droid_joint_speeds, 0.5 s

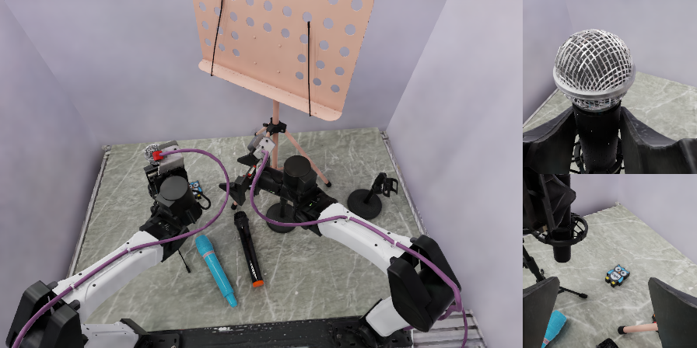R joints 35 90 61 28 -24 0, 362 34 298, 51 86 0, 86 -51 0, 87. L joints -35 81 53 29 -65 9, 387 223 302, 87 49 1, 49 -86 -12, 38. Camera -84 -25 924, 57 -2 -82, -6 -100 -2

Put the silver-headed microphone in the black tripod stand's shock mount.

[0.00, 0.00, 0.00, 0.00, 0.00, 0.00, 0.00, 0.00, -0.01, 0.00, -0.01, 0.01, -0.01, 1.00]
